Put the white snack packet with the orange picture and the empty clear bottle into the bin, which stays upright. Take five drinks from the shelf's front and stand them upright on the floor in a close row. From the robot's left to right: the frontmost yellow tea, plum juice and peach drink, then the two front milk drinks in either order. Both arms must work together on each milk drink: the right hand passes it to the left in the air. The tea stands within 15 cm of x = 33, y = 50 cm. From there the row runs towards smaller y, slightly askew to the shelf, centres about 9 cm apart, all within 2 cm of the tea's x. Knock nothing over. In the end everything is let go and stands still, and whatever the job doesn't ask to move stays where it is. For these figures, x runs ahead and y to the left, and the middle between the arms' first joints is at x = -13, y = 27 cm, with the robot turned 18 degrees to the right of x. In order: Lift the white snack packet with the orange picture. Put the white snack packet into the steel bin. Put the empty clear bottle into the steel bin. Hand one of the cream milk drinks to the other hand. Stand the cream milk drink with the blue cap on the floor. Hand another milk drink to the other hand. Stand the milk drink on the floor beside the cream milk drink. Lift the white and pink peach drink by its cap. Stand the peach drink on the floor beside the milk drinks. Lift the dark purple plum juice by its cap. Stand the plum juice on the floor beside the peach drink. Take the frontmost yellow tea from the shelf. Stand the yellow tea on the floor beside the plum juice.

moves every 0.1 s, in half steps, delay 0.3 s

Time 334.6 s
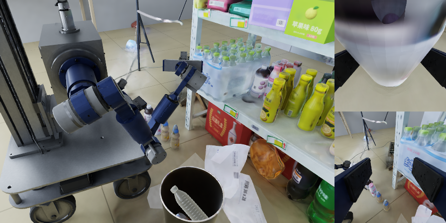C534 R516601498510534594599499489061e478636406 L467732567574550455448499414087e379651553

L455462525
L453442526
L454424522
L487416495502514501500
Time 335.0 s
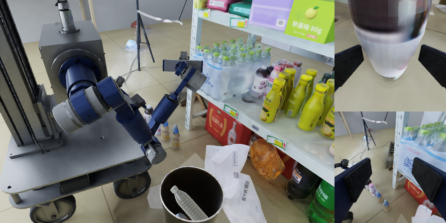C534 R516601498510534594599499489061e478636406 L461726571574550455448500414087e374651553

L520410467502528501500
L533408457500530500500
L532410459501530498500
L533410457501530498500
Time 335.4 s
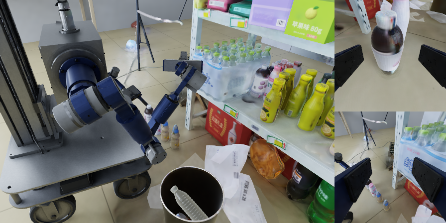C534 R516601498510534594599499489061e478636406 L458708571569550448440499420087e368650554

L534410458500528500500
L534410460500528500500
L534408458503530499500
L534410458503530499500
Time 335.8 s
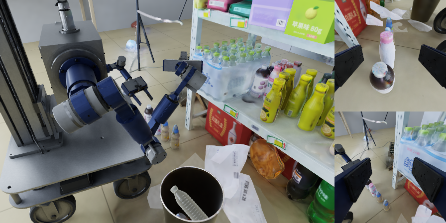C534 R516601498510534594599499489061e478636406 L465688561556550434424499435087e374649561

L534410458501530498500
L536410459501528498500
L537408457501530498500
L537408457500530500500
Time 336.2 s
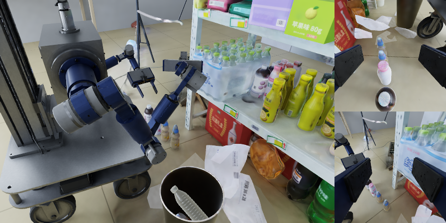C534 R516601498510534594599499489061e478636406 L472669552540551424412499453087e386645570

L536406459500530500500
L522446479499516497500
L508486497
hold
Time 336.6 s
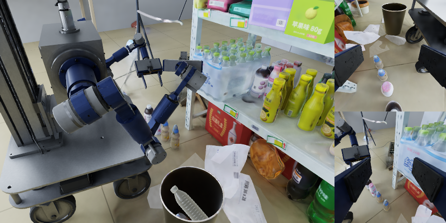C534 R516601498510534594599499489061e478636406 L479650542522551417403499474087e401639577

hold
hold
R538510496499510502500e513500490
R637530476493534506500e548496466
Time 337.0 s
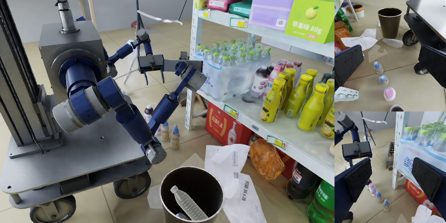C534 R516601498510534594599499489061e481636404 L480647541520550416403500476087e406636579

R754540433491560507500e589484435
R824524377495576502500e609470413
R701506409497548497500e566480445
R689482387500548494500e559472444
R730462343506560491500e572458430
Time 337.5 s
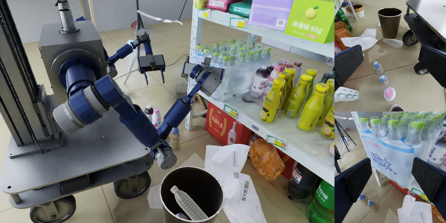C534 R563608485544539581587503452061e492633395 L480647542521550416403500476087e406636579

R674464363504546491500e553466444
R564486444501516498500e522484479
R511494489
hold
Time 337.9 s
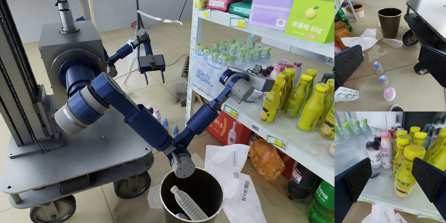C534 R602602458571534561565500424061e505628383 L480647542521550416403500476087e406636579

hold
hold
R509504506
R517510511
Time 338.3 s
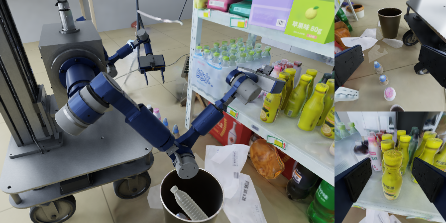C534 R604602457572535561564500424061e507626381 L480647542521550416403500476087e406636579

R521512513
R520510515
R518508514
R518508514
R520508515
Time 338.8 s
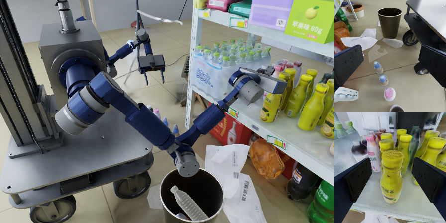C534 R608604459572535561565500424061e508625383 L480647542521550416403500476087e406636579

R520510515
R518510514
R517508516
R516506513
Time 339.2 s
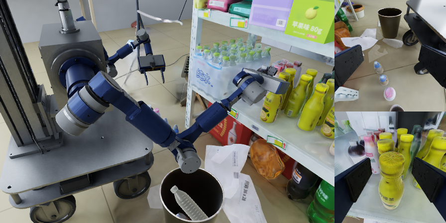C534 R612606462572535561565500424061e508623385 L480647542521550416403500476087e406636579

R513504510
R507502505498500499460
R499500502499500497460
R500500500500500500460
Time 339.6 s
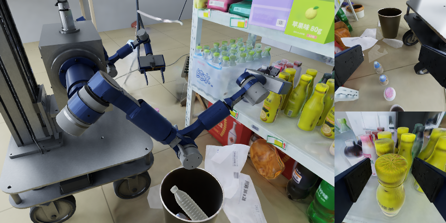C534 R615607465572535561565500424061e509622386 L480647542521550416403500476087e406636579

R500502500500500500460
R500500500500500500460
R500494500
R500488500
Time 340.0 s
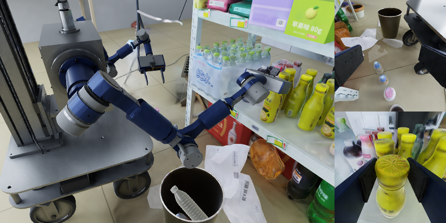C534 R616607465572534560565500424042e509621387 L480647542521550416403500476087e406636579

R491486494
R483484489
R467472480
R455464473
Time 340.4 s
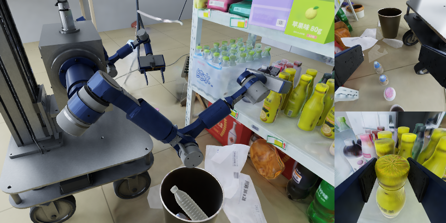C534 R614607465571536560565499424042e509621386 L480647542521550416403500476087e406636579

R437450464
R423442460
R416436457
R420440459
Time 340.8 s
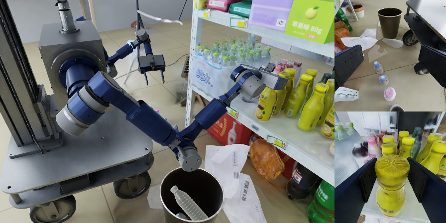C534 R604599460571536561565500424042e509623384 L480647542521550416403500476087e406636579

R420440459
R419438461
R453462477
R490488494
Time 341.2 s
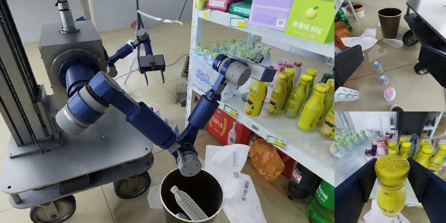C534 R586586451571536561565500424042e510623381 L480647542521550416403500476087e406636579

hold
hold
hold
R494508515500496500490e494506504
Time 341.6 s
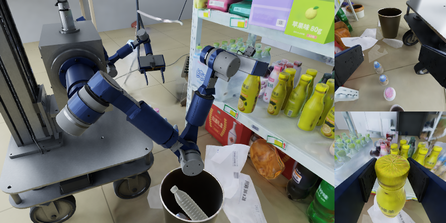C534 R581582448571535561565500424042e511621380 L480647542521550416403500476087e406636579

R476534559497484501490e483516515
R447570614492470503490e470528527
R411596660491458505490e454536538
R373612690493448506490e440542547
R332616702496442505490e430542549
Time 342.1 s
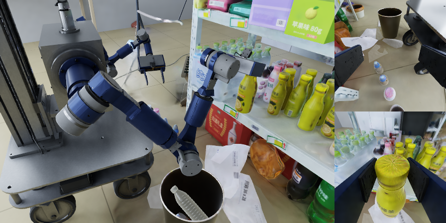C534 R576589460564538567573498432042e507625383 L480647542521550416403500476087e406636579

R298612699498442504490e423540551
R271598686502442505490e419534551
R262576660507446505490e421528546
R268552630510452502490e426522539
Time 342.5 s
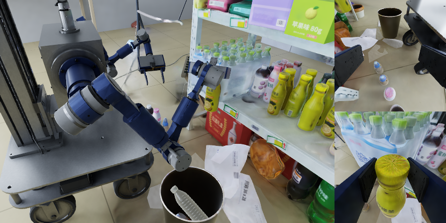C534 R542614502531542585594498467042e494632393 L480647542521550416403500476087e406636579

R299532597510462502490e437514533
R347516563508472501490e454508522
R406506535506484500490e471504514
R462500513502494501490e487502506
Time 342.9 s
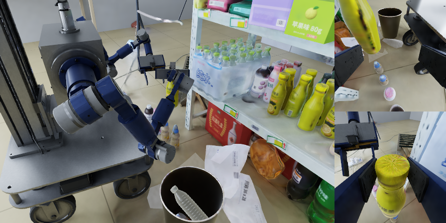C534 R494626530498538593600500502042e480637401 L480647542521550416403500476087e406636579

R495500502
hold
hold
hold
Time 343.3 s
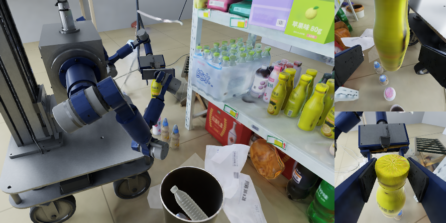C534 R483627535491536593600500509042e475638403 L480647542521550416403500476087e406636579

L502504490
L505510483
L506512481
L505512478
L504512480
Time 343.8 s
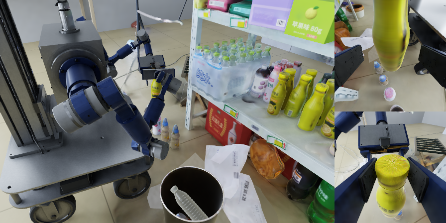C534 R483627535491536593600500509042e475638403 L481648540521550416403500476087e406637578

L504512480
L504512480
L504512480
L506512479
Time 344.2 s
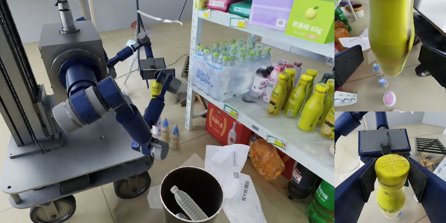C534 R483627535491536593600500509042e475638403 L482651536521550416403500476087e406639575

L506512479
L504510484
L503508488
L500504494500500500460
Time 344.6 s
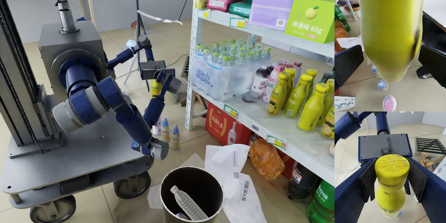C534 R483627535491536593600500509042e475638403 L483654532521550416403500476087e406640572

L499500497500500500460
L500500500500500500460
L500500500500500500460
L500500500500500500460
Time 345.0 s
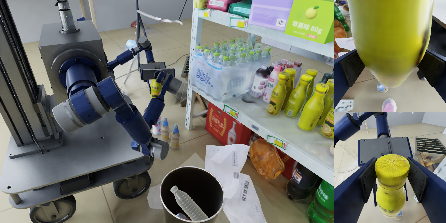C534 R482627535491536593600500509042e475638403 L483655530521550416403499476068e406641571

R500500500500500500525
R500500500500500500525
R500498500501500498518
hold
